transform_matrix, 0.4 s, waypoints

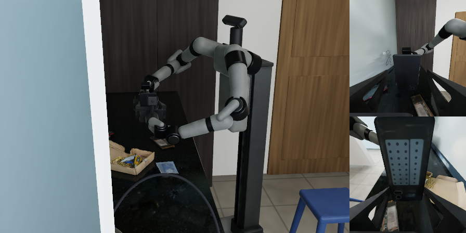R 417 -57 190, 17 92 -34, 98 -19 0, 76. L 429 21 254, -18 -92 33, -98 19 -1, 89. Camera 935 1691 827, -33 -88 -34, -94 35 0
right matrix: 0.067 0.983 0.173 0.417 0.338 -0.185 0.923 -0.057 0.939 -0.003 -0.344 0.190; gripper: 0.076
left matrix: 0.053 -0.981 -0.185 0.429 0.330 0.192 -0.924 0.021 0.942 -0.012 0.335 0.254; gripper: 0.089

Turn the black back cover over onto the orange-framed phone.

right matrix: 0.069 0.983 0.171 0.416 0.338 -0.184 0.923 -0.058 0.939 -0.006 -0.344 0.191; gripper: 0.072
left matrix: 0.054 -0.981 -0.185 0.422 0.333 0.193 -0.923 -0.019 0.941 -0.012 0.337 0.261; gripper: 0.090
